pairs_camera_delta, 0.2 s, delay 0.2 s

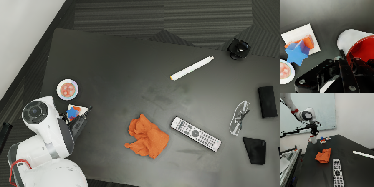R -303 148 1208, -5 29 96, -49 83 -27, 8. Camera 1308, 0 -22 -98

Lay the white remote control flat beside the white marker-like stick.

position x=+3 y=+1 z=+2 rotation rx=+0.6 ry=+0.9 rz=-0.3 grip=+38
